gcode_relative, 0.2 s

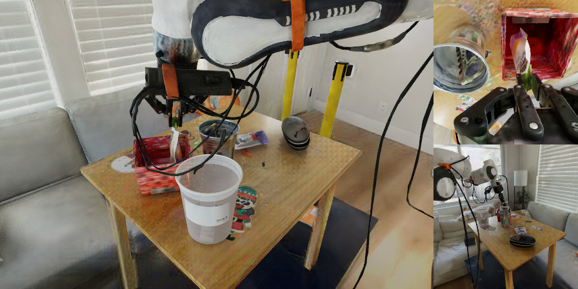R 726 181 156, 27 -15 -95, 67 74 7, 18. Camera 328 590 435, 49 -70 -52, -82 -57 0

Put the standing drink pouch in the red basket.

G91 G1 X0.1 Y0.2 Z-7.3 A0.0 B0.0 C0.0 S0.1
